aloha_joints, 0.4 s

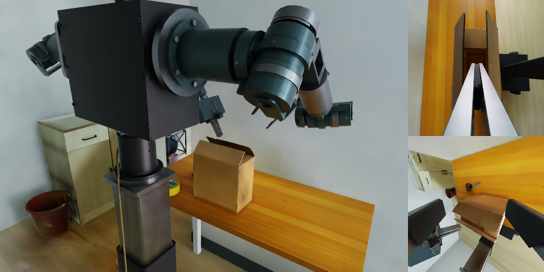R joints -37 91 75 -53 45 96 17, 651 -71 360, -2 57 -82, 3 -82 -57, 80. L joints -118 -94 135 -100 -37 95 30, 504 49 309, 1 -50 -87, -100 -3 0, 0. Torso joints 224. Base. Camera -368 -564 685, 73 59 -34, 62 -78 0
[-2.055, -1.633, 2.362, -1.739, -0.639, 1.662, 0.516, 0.00, -0.645, 1.589, 1.315, -0.931, 0.794, 1.684, 0.305, 1.00, 0.224, 0.000, 0.000, 0.000]

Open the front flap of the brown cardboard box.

[-2.046, -1.639, 2.394, -1.694, -0.628, 1.599, 0.527, 0.00, -0.645, 1.589, 1.315, -0.931, 0.794, 1.684, 0.305, 1.00, 0.224, 0.000, 0.000, 0.000]
